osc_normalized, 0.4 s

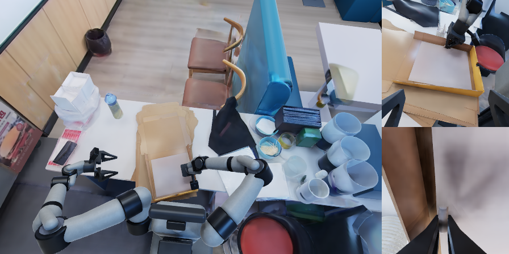R 303 -18 27, 23 7 -97, -31 95 -1, 8. L 226 338 228, 26 -91 -33, -91 -35 24, 90. Camera -101 -42 1186, 51 3 -86, 9 -100 1

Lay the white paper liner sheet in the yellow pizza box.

[0.000, 0.001, -0.001, 0.002, -0.009, 0.015, 0.53, 0.000, 0.000, 0.000, 0.000, 0.000, 0.000, -0.99]
